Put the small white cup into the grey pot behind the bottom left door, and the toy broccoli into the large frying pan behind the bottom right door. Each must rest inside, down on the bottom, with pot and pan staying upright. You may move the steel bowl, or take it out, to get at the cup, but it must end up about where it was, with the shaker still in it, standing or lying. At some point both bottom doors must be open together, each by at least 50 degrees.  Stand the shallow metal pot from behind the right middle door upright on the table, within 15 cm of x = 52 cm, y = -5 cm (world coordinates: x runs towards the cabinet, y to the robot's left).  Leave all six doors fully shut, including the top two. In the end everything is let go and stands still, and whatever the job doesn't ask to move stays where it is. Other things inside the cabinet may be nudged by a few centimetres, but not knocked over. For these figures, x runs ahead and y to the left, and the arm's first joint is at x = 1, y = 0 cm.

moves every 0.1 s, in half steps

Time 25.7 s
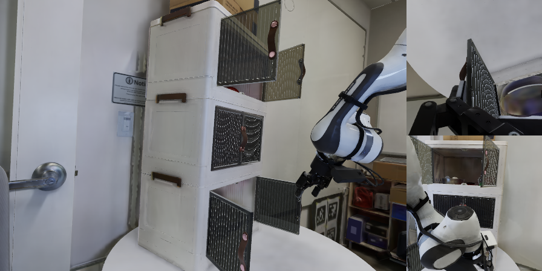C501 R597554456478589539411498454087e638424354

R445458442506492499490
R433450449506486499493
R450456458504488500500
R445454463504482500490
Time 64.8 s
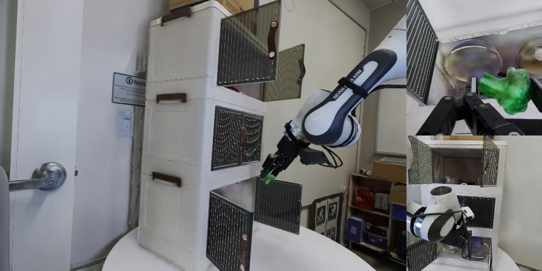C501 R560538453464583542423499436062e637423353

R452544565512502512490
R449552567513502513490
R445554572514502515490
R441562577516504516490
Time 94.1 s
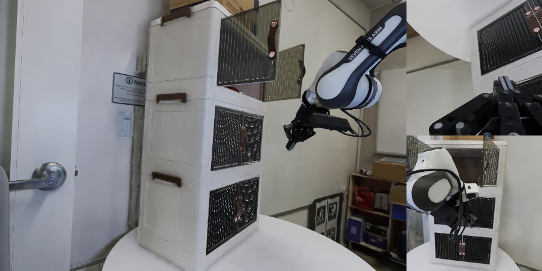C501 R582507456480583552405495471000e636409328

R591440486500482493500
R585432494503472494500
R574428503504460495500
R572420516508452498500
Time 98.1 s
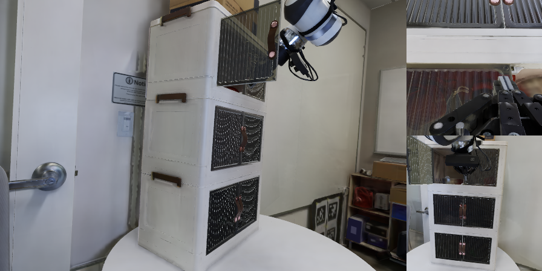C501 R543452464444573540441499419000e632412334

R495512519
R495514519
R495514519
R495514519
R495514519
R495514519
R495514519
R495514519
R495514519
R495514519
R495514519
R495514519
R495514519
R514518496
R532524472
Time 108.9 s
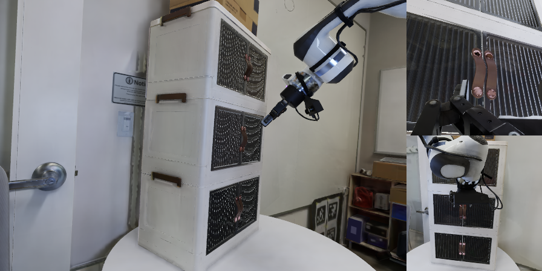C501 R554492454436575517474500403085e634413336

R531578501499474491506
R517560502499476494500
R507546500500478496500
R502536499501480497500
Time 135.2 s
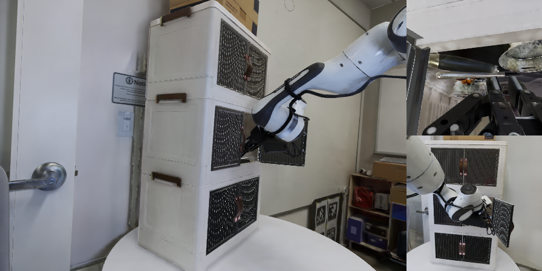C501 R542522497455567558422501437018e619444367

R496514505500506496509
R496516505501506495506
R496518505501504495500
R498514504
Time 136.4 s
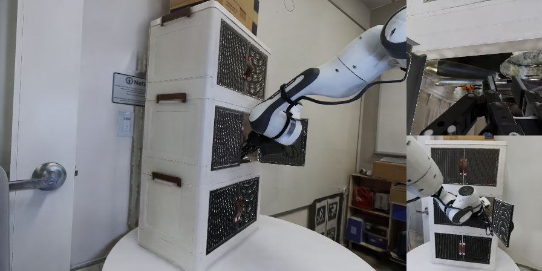C501 R541525498458568560421505439025e615446367

hold
hold
hold
R498510504
R496520505497502499500
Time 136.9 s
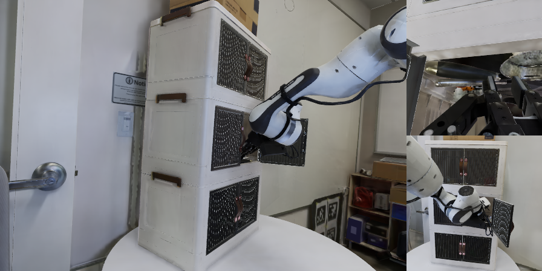C501 R541525498458568560421504439025e615446367

R496520505
R494522506
R492522507496500498500
R494520506
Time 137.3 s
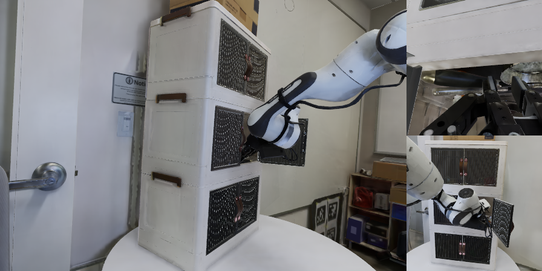C501 R540528499459569560420504440025e614448368

R496516505
R495516503495500499500
R495518503
R495520503493500500500
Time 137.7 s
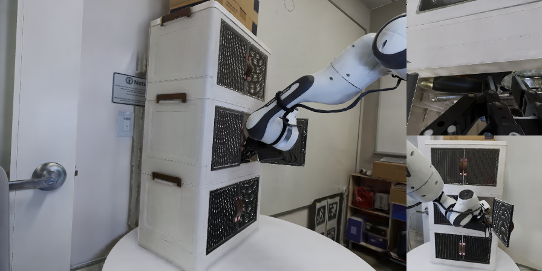C501 R540530500460569560419504441025e613450368

R497520502493500500500
R498514501495500499500
R498510501
R499506498
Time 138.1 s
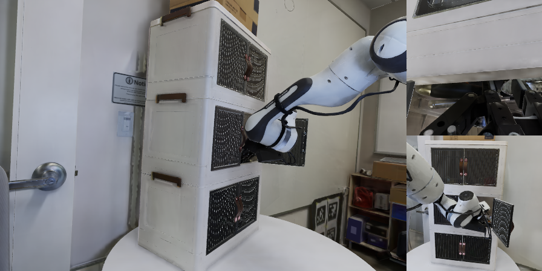C501 R539532500460570560419504441025e612451369

R499504498
R501504497495498499474
R502504499495498499475
R502502499496498500477
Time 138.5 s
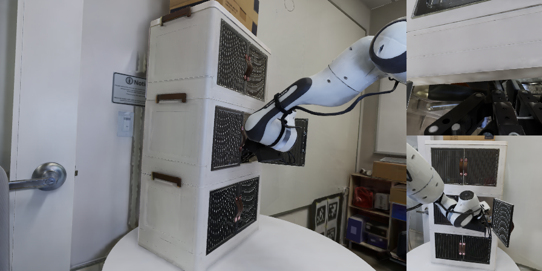C501 R539532500460571558419504441010e612452369

R502502499497500499487
R502502499498500501491
R502502499500500500491
R502502499500500500491
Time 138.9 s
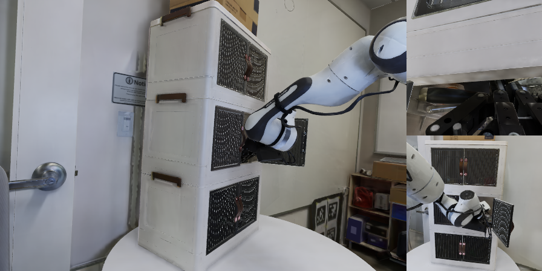C501 R539532500460571558419503441008e612452369

hold
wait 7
R502494499499502503491
R502484499500504504491
R502476499500506507491
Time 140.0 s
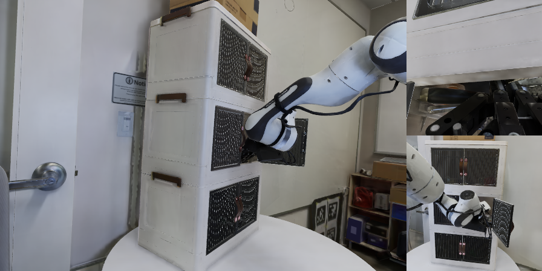C501 R539532500461571558419503441008e612452369

R499466498501506509491
R498456497501508513491
R497446495502508515491
R498440492502510515491
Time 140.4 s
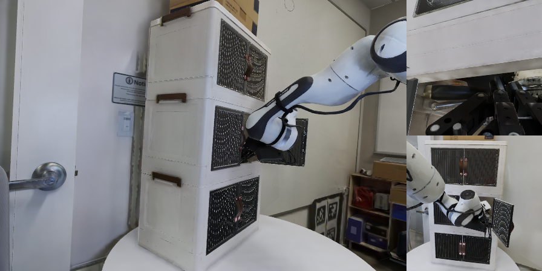C501 R540530501459570559417500444008e612451369

R501438490502510515491
R504438484499510514491
R507440480499510514491
R511440475498510513491
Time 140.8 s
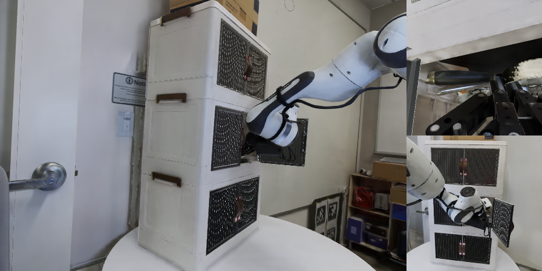C501 R540524502458567561415495447008e613449368

R514440473498510513491
R512452472497508511491
R510464473498506508491
R506474475499504505491
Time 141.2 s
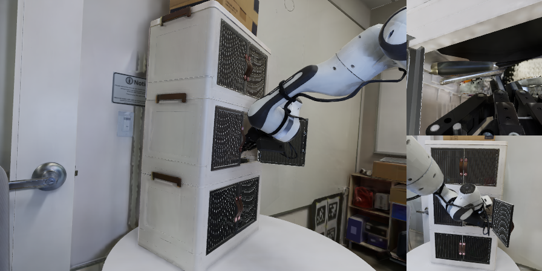C501 R541520501457566562414491449008e615446367

R505480476
R504480479
R504480479
R503482482
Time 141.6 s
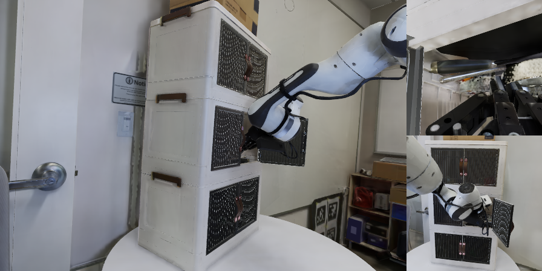C501 R541518500457565562414490451008e615445366

R504488484
R505496488
R504504495
R503506501
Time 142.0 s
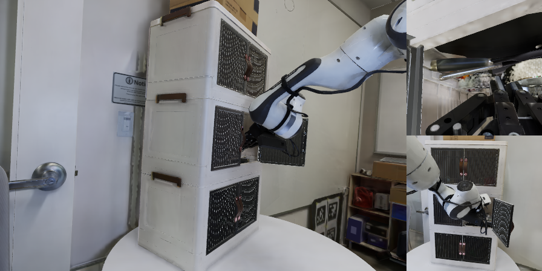C501 R541517498457566562413489451008e616442364

R500506504
R497504506
R495500508
R495500508
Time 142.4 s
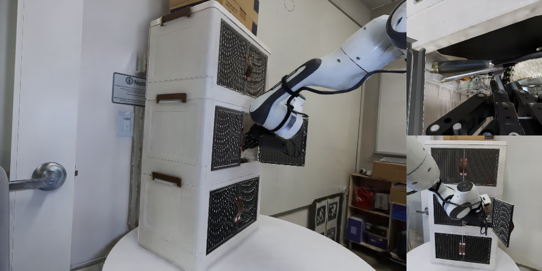C501 R542517498457566562413490451008e616442364

R495500508
R495500508
R495500508
R495500508
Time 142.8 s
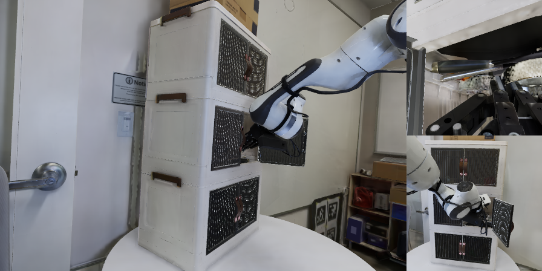C501 R542517498457566562414490451008e616442364

R515492494501498497491
R533484481500494496491
R557480462497490490491
R578476443495488487491
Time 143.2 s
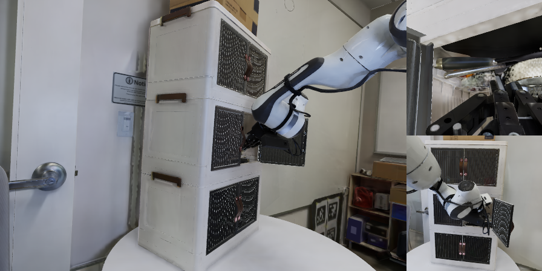C501 R545516498457565562415492448008e619440364

R572480437492488486491
R576484420488486484491
R576488409485484483491
R575492407485484483491
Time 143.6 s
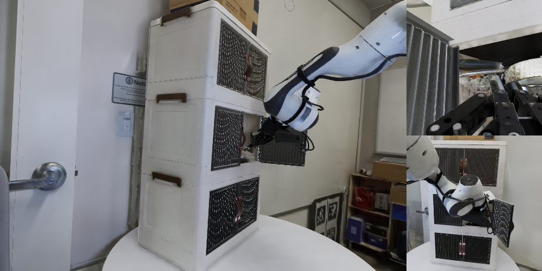C501 R554513493457569558418496443008e625433360

R580500399484488481491
R581508394482490481491
R579514391482494481491
R577522387481500483491
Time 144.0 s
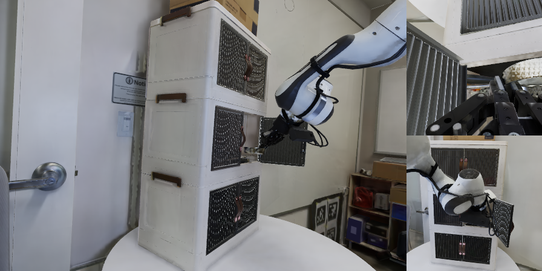C501 R563514483460575552420499440008e630425354

R575530386481506483491
R575536384481510483491
R561530403483510487491
R557530404484514489491
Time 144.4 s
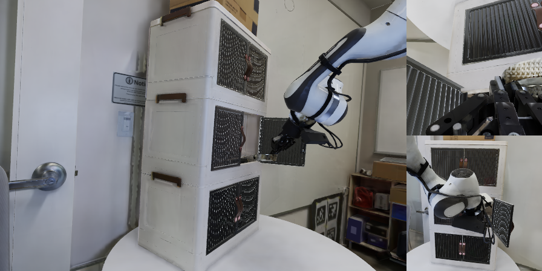C501 R571519472465580548419500441008e630420347

R555534405486516488491
R557540399486518488491
R550530415488516488491
R544538421489514490491
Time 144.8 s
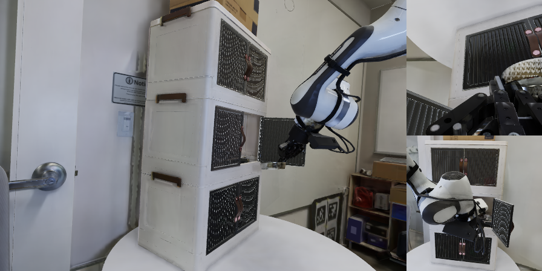C501 R576526462471585545416501445008e630417343

R537548425492514491491
R536562423492514491491
R530550436493512492491
R518558443496510493491
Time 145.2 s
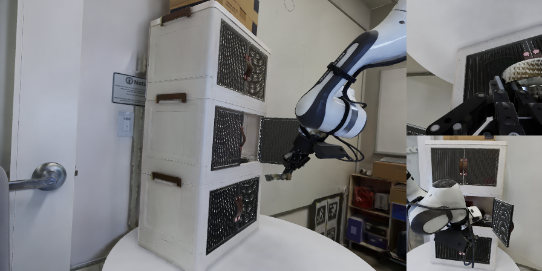C501 R579535453476587542415502448008e628417342

R508564454498508497491
R502578457498508497491
R501570467498506497491
R494576471499506498491
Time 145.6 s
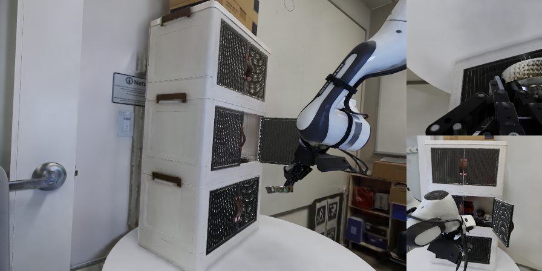C501 R578544448478588542414503449008e626419344

R492580475499506498491
R489588474499506498491
R491574477499506498491
R490576476498506501491
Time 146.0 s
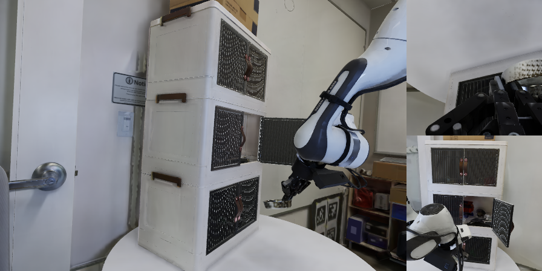C501 R576556445479588542414504449008e623423350

R490580476498506501491
R488586475498506501491
R489572481498506501491
R487576482501506502491
